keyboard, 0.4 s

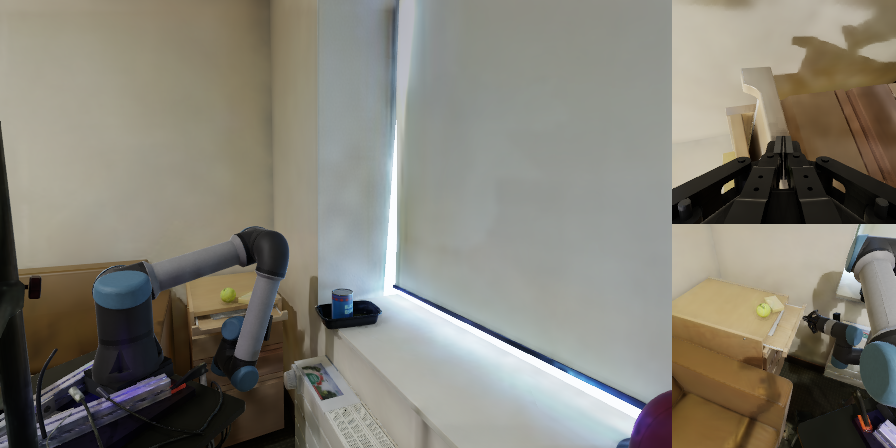R -294 581 1315, 15 33 93, -12 94 -32, 1. Camera 531, 0 13 99, 100 -1 0

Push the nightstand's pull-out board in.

> a8 f1 w19 i9 e5 x1
